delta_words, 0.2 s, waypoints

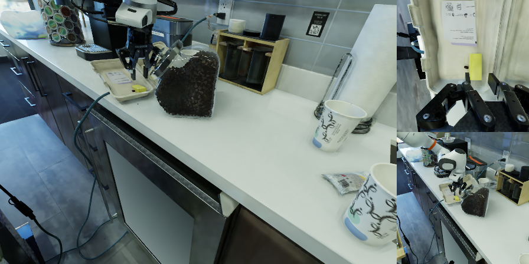R -180 232 645, -13 98 12, 78 3 63, 40. Camera 303, 5 57 82, 100 -8 0

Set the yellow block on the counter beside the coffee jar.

R right 8 down 10 near 2 ccw 1 tipright 1 open 1
